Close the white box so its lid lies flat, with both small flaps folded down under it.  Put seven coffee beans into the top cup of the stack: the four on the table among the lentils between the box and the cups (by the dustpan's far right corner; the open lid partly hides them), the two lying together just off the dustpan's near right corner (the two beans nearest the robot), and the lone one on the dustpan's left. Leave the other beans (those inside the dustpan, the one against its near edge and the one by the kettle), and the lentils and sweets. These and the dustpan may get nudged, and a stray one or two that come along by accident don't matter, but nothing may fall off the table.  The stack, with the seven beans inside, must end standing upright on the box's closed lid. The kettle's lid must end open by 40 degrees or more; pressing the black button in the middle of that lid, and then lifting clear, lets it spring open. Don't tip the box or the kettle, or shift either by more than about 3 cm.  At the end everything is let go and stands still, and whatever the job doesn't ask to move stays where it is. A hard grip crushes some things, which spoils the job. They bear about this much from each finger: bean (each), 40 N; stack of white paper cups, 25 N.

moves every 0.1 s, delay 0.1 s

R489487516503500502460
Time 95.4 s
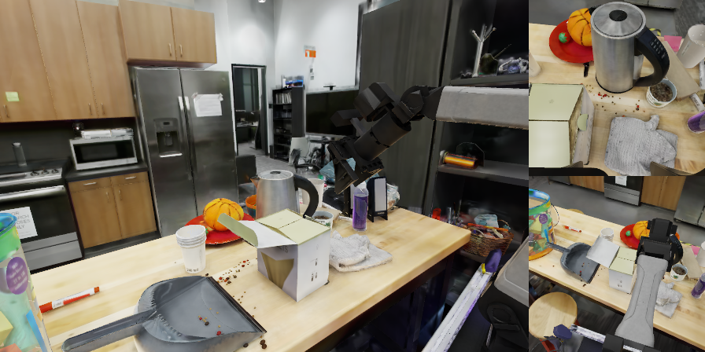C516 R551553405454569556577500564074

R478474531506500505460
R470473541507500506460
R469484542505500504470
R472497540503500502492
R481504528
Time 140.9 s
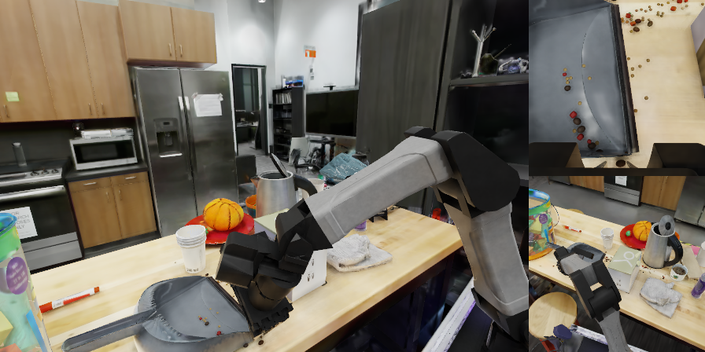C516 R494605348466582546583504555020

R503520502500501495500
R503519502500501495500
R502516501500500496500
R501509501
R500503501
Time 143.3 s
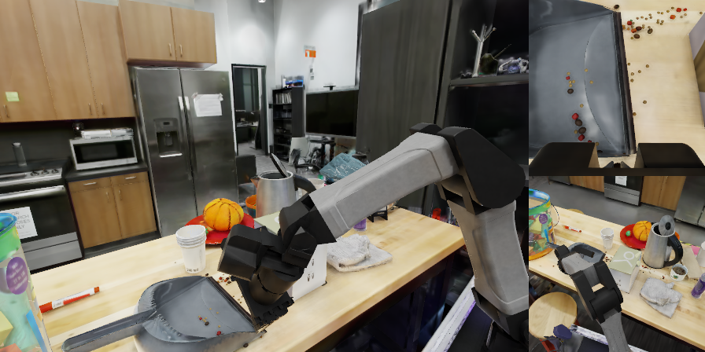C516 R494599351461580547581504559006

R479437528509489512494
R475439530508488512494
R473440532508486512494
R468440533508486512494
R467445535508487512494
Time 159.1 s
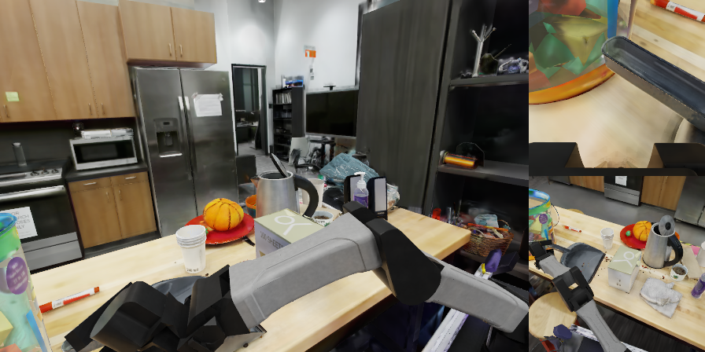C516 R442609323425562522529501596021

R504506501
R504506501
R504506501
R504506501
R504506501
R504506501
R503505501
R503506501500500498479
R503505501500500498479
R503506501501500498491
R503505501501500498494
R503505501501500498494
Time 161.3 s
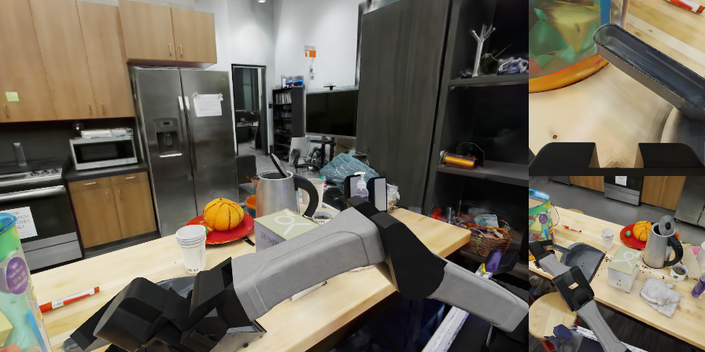C516 R447608324430568524530497595006

R488427497501502516494
R486427496500501518494
R485427496500501518494
R485430495500501517494
R488423510501502518494
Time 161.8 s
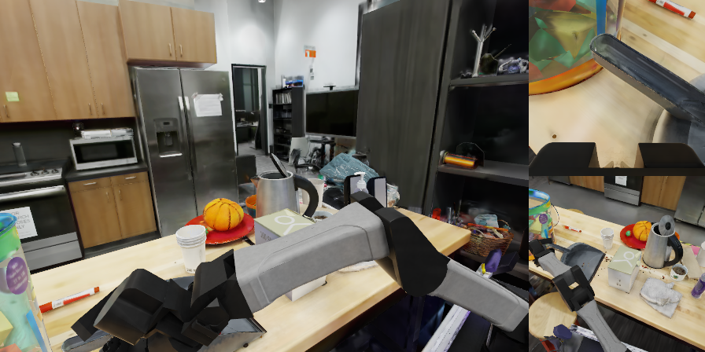C516 R446601325428565526531497595006

R491423526502502516494
R496437539502503512494
R499457547503503508494
R501475553503503504494
R502493539
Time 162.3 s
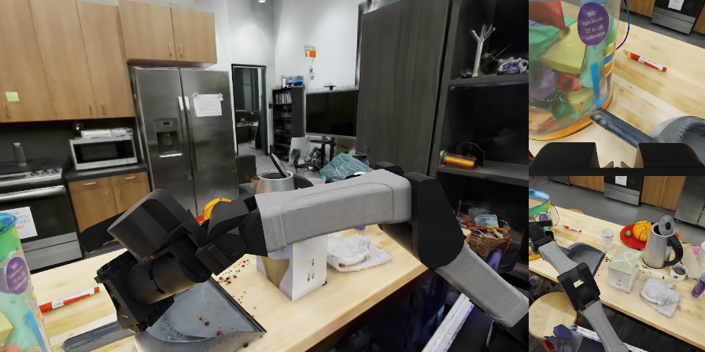C516 R443575335419550530536502593006

R503499534502499499494
R504499532501498499494
R504496536501497500494
R503495527501496501494
R503493533501497501494
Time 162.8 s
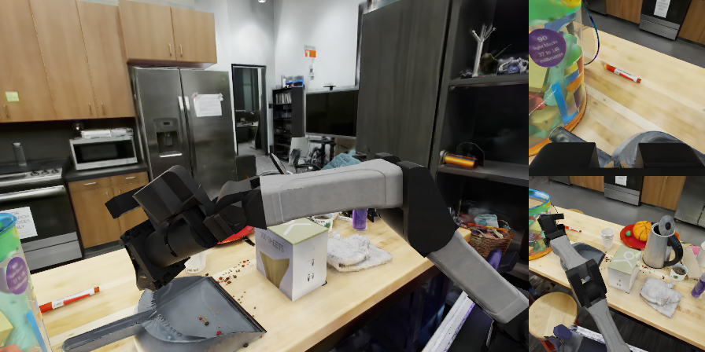C516 R444572350420549535540500592006

R502493535500496502494
R502495538500496501494
R501498528500496501494
R502498531500496501494
R501496532500495501494
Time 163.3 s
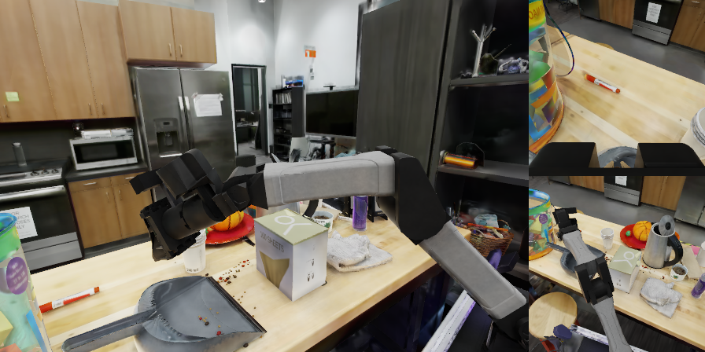C516 R445569365420547538542499591006

R501495536500495502494
R500495527500495502494
R500494532501496503494
R498493534501496503494
R498493539501496504494
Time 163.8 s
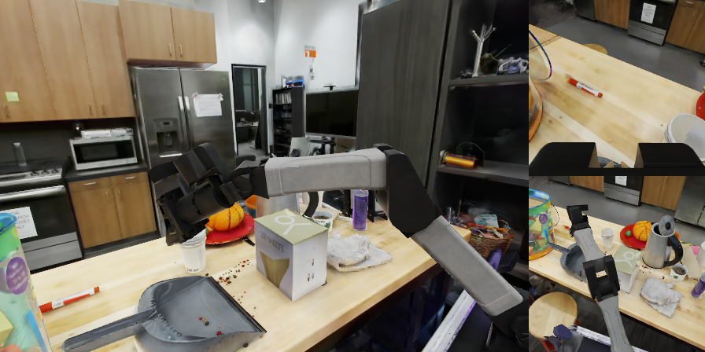C516 R446568378420546538542499591006

R496495529500495503494
R497508533500496501494
R497517534500495500494
R496525539500495499494
R494531530499495497494
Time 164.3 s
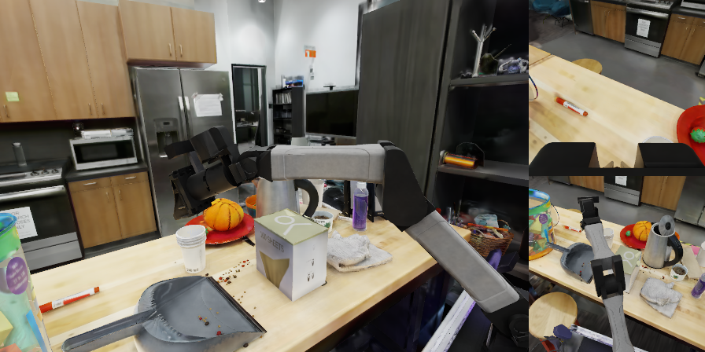C516 R447560392417539540543500590006

R493537533499496497494
R493541530499495497494
R493543529499495497494
R492542526499495497494
R493537520499496497494
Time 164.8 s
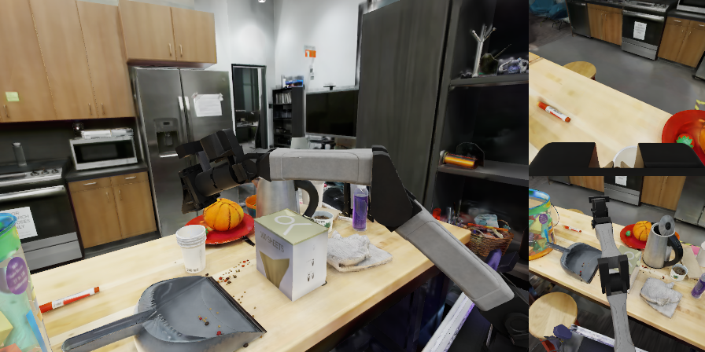C516 R448564404417538541544500590006

R492535515499496498494
R492534511499495499494
R491536510499495499494
R492540510498496498494
R494546511498497496494
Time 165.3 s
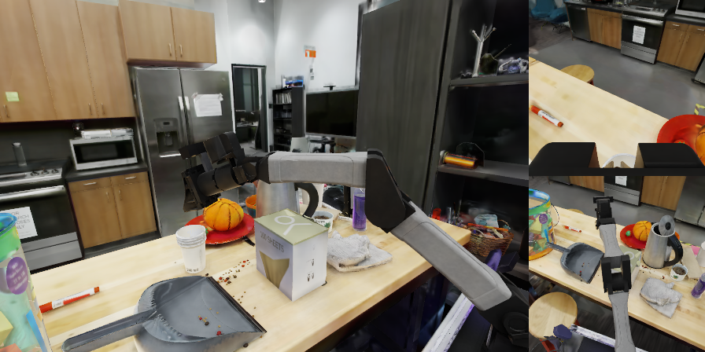C516 R446563408416534541544500590006

R495551511497497495494
R496554510497496494494
R496554509497496494494
R497552508497496494494
R497550506497496494494
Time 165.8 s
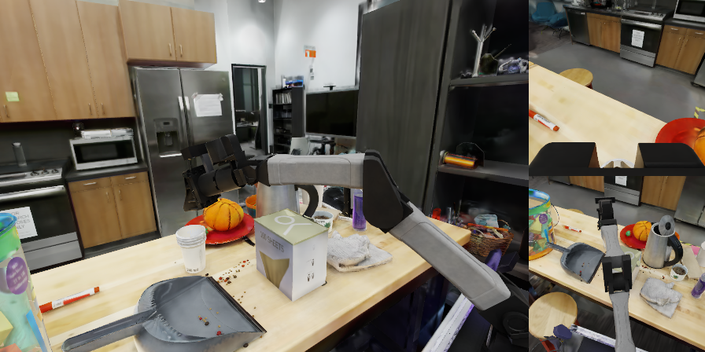C516 R446564411415533542544500590006

R497548504497496493494
R497547503496496493494
R497546503496497493494
R497546503496497494494
R498540503497497494494
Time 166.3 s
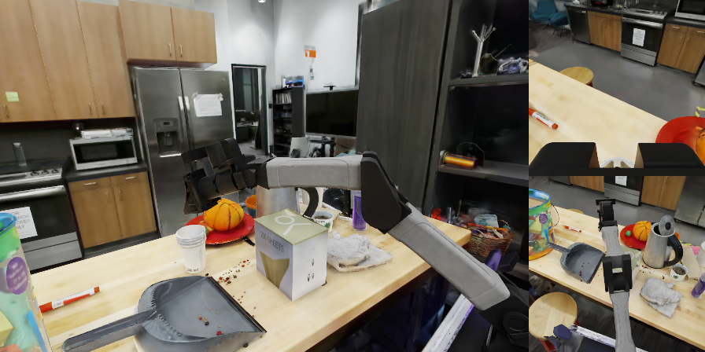C516 R445570411415536540543500590006

R500527502498498496494
R500510500
R500498499
R499494498
R499494499
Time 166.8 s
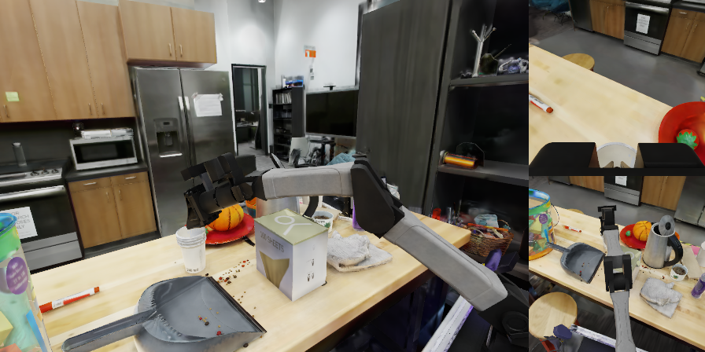C516 R445578412416540538541500591006

R500494499
R500495499
R500495499
R501495499
R501495500
R501495500
R501493500
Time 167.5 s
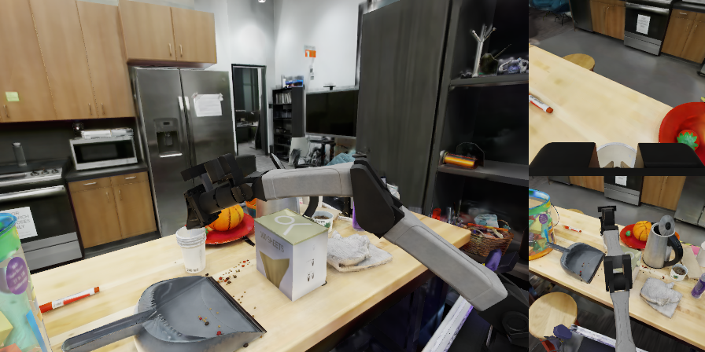C516 R445578412416540538541500591006

R500493500
R501494500
R501494501
R501494500
R500494500
R500494500
R500499500
R499504500500500499494
R499507500
R499510500
R499509501499500498514
R499509501499500498510
R499509501499500498509
R499510500499500498495
R499510500
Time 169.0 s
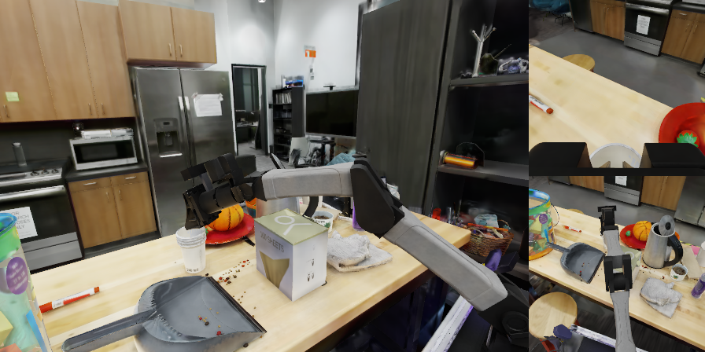C516 R445578412416540538541500591014

R500511500
R500512500
R500514500
R501499499500500500500
R503481499501500502500
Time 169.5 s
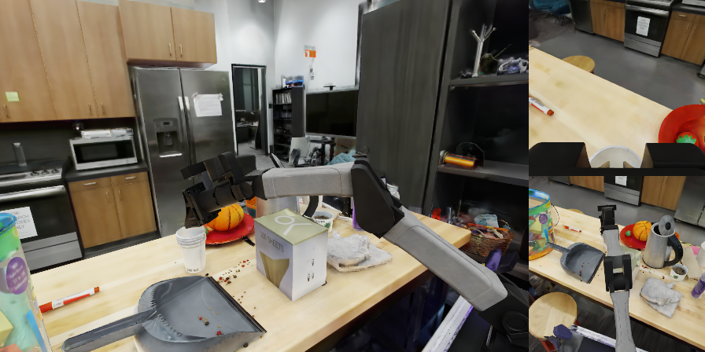C516 R445577412416540538541500591014

R507463497502500505500
R512447495503500507500
R521448483499505502506
R530452472495509497506
R527461475494509497500
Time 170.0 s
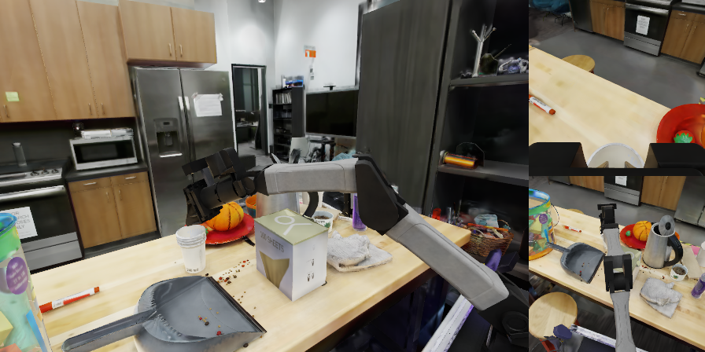C516 R449571410418541539543500590021

R528483471491512493500
R532506471488514489500
R530514478489513489500
R533520480488514488500
R534519482489515489500
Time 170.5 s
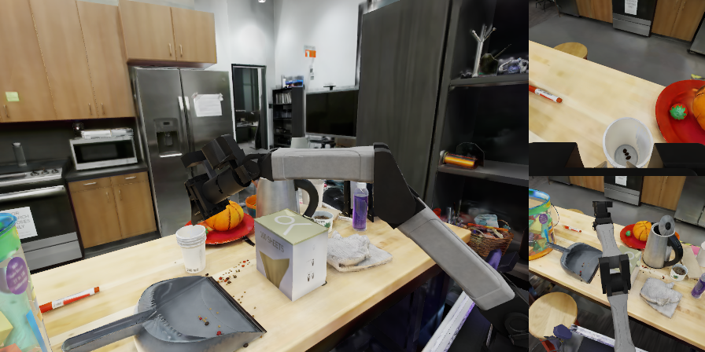C516 R456573401428555542552504585021

R532512484491514491500
R531514485491514492500
R530515486491514492500
R529515488491514493500
R528519491491515493500
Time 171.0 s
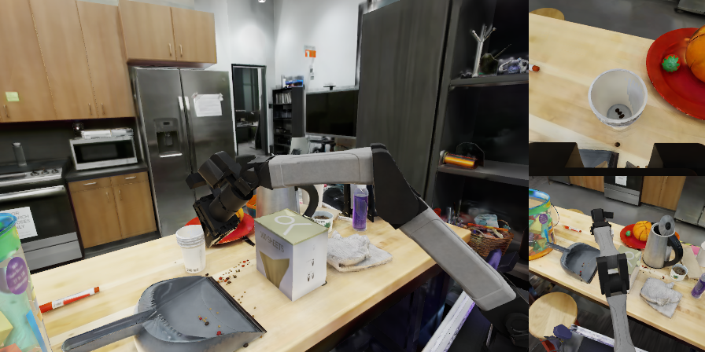C516 R465586397444570544565504576021

R527523494491515492500
R526525496491514492500
R521521498493511494500
R519525502494510493500
R518528503494509492500
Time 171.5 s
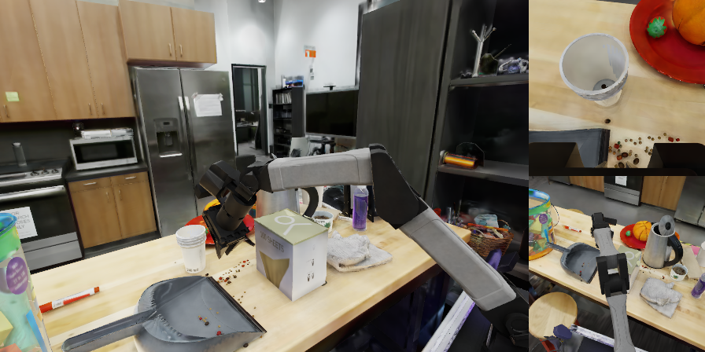C516 R472591394454578543573505568021

R518531506495509492500
R516528508495509493500
R513521508496508495500
R510515507497507496500
R507511507498506497500
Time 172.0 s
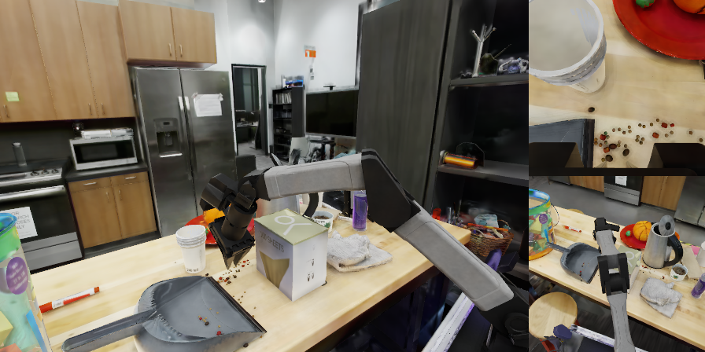C516 R477600396464584541577502563021

R506509506499506498500
R507509506499506498500
R507510506499506498500
R506509506499505498500
R505508506499505499500
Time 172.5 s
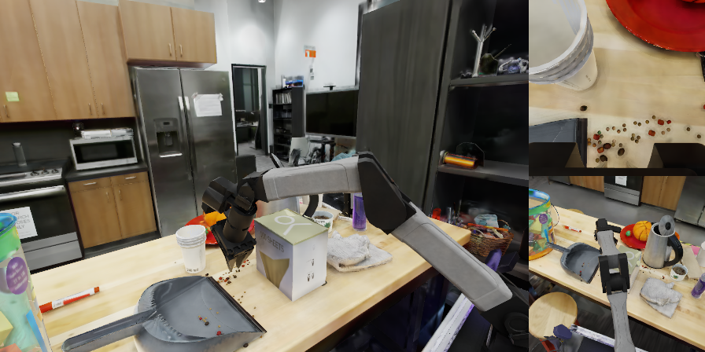C516 R478602396467586540579502561021

R503505505500504499500
R502502505500504500500
R502502504500503500500
R502503504500503500500
R502503504501503500500
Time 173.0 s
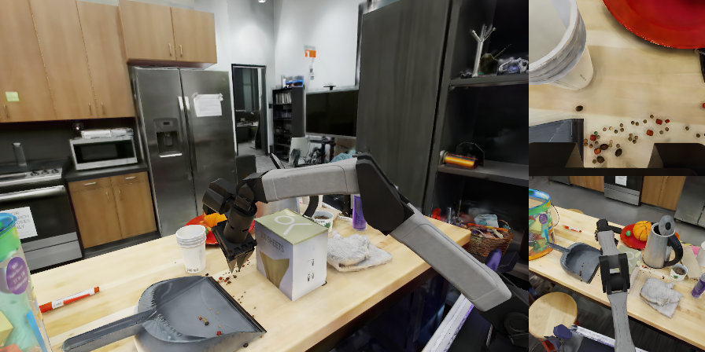C516 R478603397468586540580502560021

R502503503
R502503502
R501503501
R501503500
R501503500
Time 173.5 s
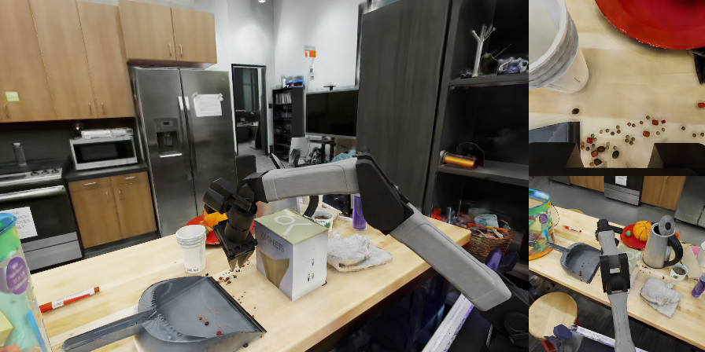C516 R478603398469586541581501558021

R500503500
hold
R497498501
R497497501
R498498500
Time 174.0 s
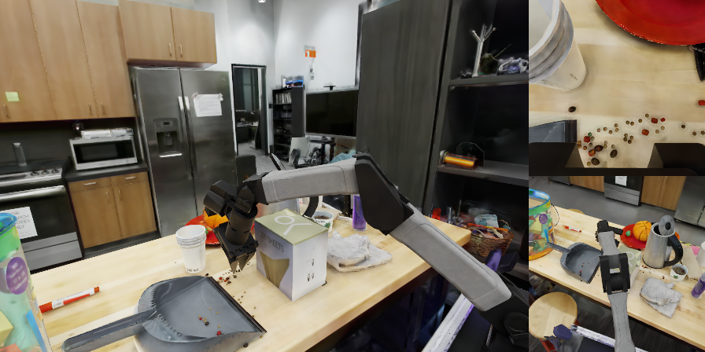C516 R479604397470586541581501558021

R499498500
R499498500
R499497500
R499497500
R499497500
R499497500
R499497500
R499497500
R497498504
R496498507500501502500
R496501507
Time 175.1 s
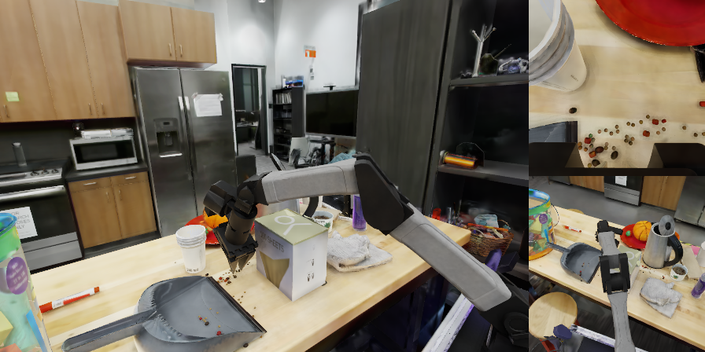C516 R478603398468585542581502558021

R498506505499501500500
R498510502
R497512500499500498500
R498512499
R498512499
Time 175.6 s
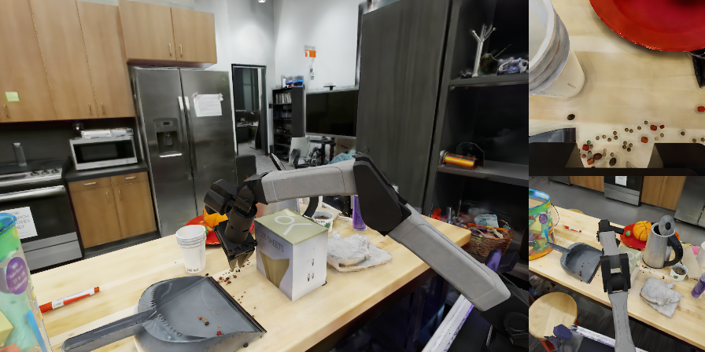C516 R478605400469585542582502557021

R499511499
R499512499499500498500
R499514499
R499514499
R499512499
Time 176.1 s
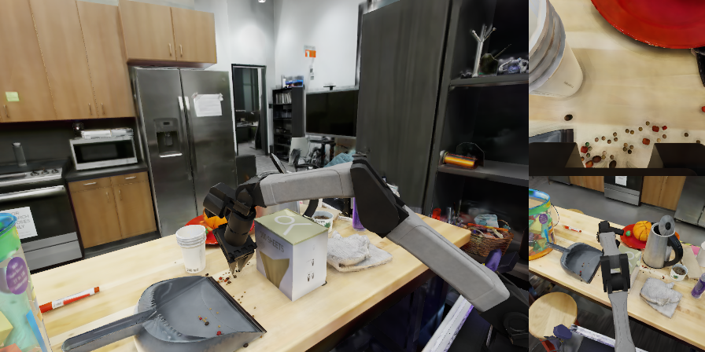C516 R478607399470586541582501557021

R498509499499499499500
R498509499
R499509499
R499508499
R499507499
R499507499
R499506499
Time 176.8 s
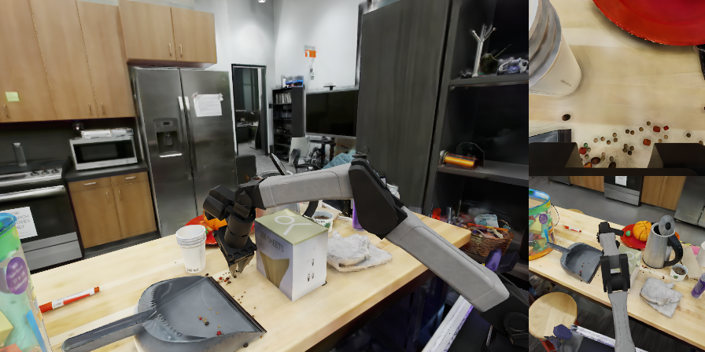C516 R478608399471586541582500557021

R498504499
R498501500
R498500500
hold
hold
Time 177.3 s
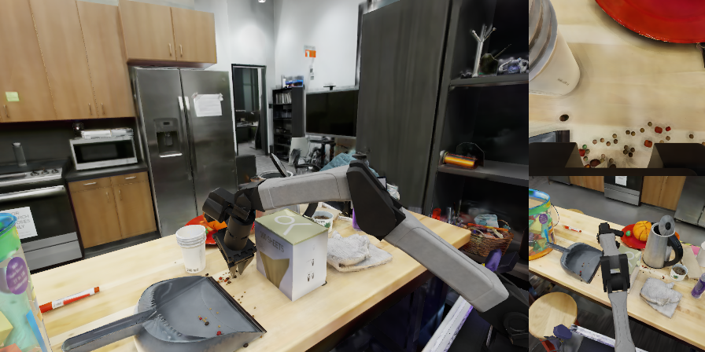C516 R478609400471586541582500557021

R499500499499500500479
R499500499499500500479
R501501499499500499491
R502501498499500499495
R503500498499500499495
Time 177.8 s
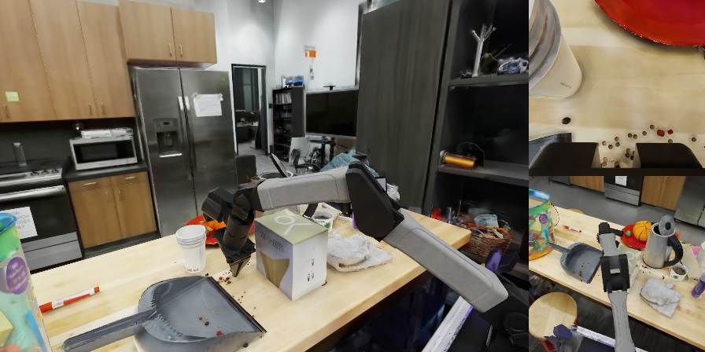C516 R477609400470586541582501558005

R503501498499500499495
R503493498500500500495
R503485497501500501495
R504472496502500503495
R505459495502500505495
R498444489506495509495
R490430485509491513495
R480419486513487516495
R477432489512488516495
